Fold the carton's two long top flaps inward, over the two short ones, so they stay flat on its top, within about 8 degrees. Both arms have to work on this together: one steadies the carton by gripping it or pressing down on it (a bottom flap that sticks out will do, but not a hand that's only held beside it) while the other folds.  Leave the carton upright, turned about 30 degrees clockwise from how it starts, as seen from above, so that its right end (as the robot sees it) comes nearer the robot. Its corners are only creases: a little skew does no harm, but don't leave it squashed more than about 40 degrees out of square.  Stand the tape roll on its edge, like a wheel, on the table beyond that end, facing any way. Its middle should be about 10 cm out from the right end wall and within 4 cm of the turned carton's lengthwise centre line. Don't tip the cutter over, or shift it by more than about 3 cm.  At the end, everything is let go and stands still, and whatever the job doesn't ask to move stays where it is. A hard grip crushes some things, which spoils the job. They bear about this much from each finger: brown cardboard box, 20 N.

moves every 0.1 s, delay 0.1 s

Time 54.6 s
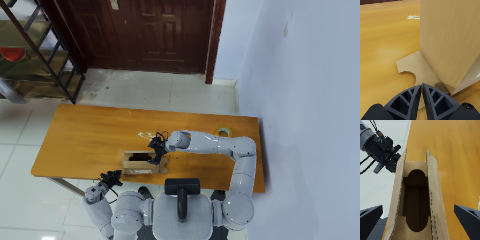C559 R451807375426567500500500600090e573745353 L404853366534558574591500458011e430795258

R492505499 L503514505
R495504499 L502511503
R497502500 L500505501
hold
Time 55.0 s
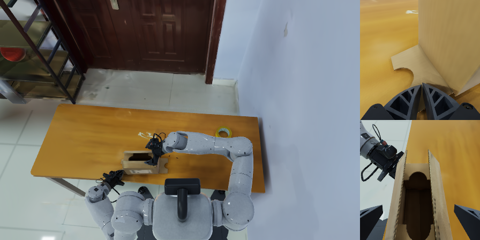C559 R448809374426567500500500600090e570747354 L405858368535558574591500458011e430797260

hold
hold
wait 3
L500502500
hold
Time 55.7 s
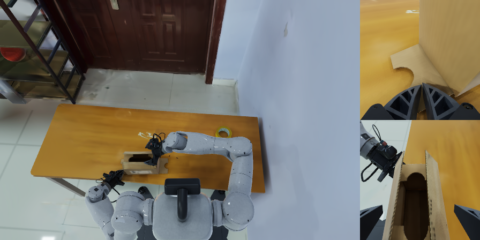C559 R448809374426567500500500600090e569747354 L405858368535558574591500458011e430797260

hold
hold
hold
L500502500
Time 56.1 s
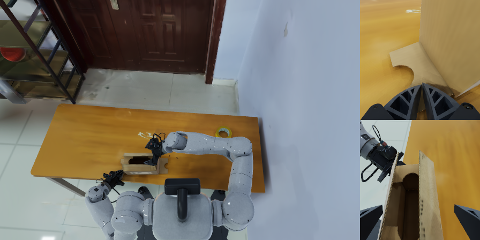C559 R448809374426567500500500600090e569747354 L405859368535558574591500458011e430797261

L500503500
L500503500
L500503500
L500503499
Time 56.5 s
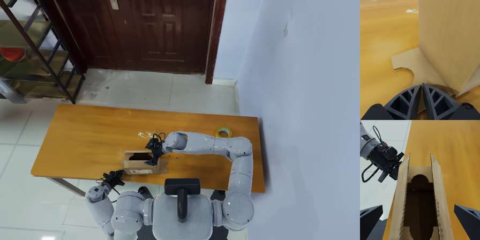C559 R448809374426567500500500600090e569747354 L405859368535557574591500458011e430797261

L500503499
L500503499
L500503499
L501503498
L501502498
L500503498
R499506501500500500491 L500503498
R497513502500499500491 L501503498
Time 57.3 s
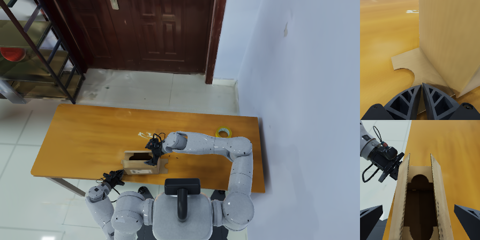C559 R448809375426567500500500600088e569747354 L405859369535557575591500458011e430797261

R498518501500499500478 L500503498
R498519500500500500483 L500503498
R499518499500500500472 L500503498
R500516499500500500480 L500503498
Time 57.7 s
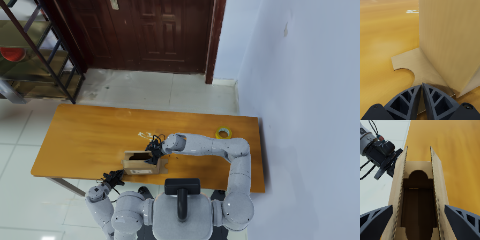C559 R447816375425566500499499600061e567750354 L405859369535557575591500458011e430797261

R501515500500500500481 L500503498
R501515500500500499490 L500503498
R501513499499500499495 L501503498
R500510499 L501503498
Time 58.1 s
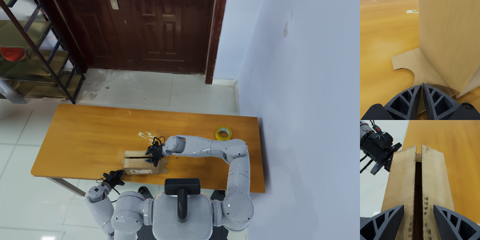C559 R447821375425567500500499600037e566752353 L405859369535557575591500458011e430797261

R500506499 L500503498
R500503499 L500503498
L500503498
L500503498
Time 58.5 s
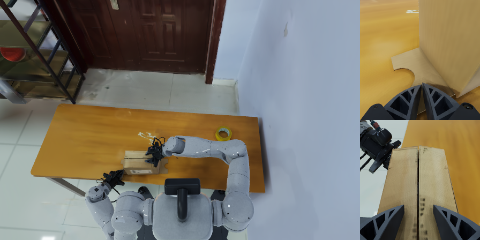C559 R447823375426567500500500600037e565753353 L405859369535557575591500458011e430797261

L500503498
L500503498
L500503498
L500503498
R500503499 L500503498
R500505499 L500503498
R501507499 L501503498
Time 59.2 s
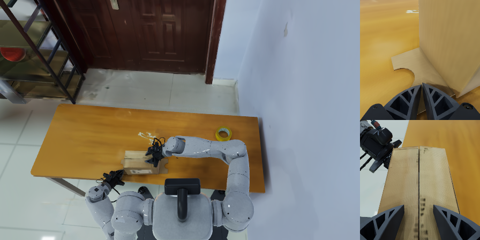C559 R447824375426567500499500600037e565754353 L405859369535557575591500458011e430797261

R501506500 L500503498
R500507500 L500502498
R500500500 L500502498
R500500500500500500500 L500503498
